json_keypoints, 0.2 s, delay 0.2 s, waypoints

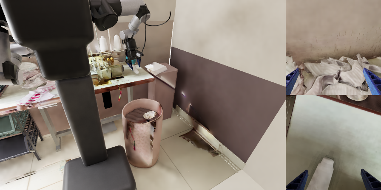R 270 -486 70, -20 -20 -96, -41 91 -11, 80. L 442 215 229, 95 -15 -27, -15 -99 2, 103. Camera -855 -107 520, 79 -31 -52, -36 -93 0
{"right": {"points": [293.9, -461.9, 185.3, 290.7, -531.6, 75.6, 250.2, -441.0, 64.7]}, "left": {"points": [328.2, 233.1, 261.4, 432.9, 153.8, 230.5, 451.8, 275.7, 228.0]}}

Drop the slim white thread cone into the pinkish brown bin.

{"right": {"points": [368.7, -494.2, 202.1, 371.3, -544.2, 82.2, 365.0, -444.6, 82.1]}}
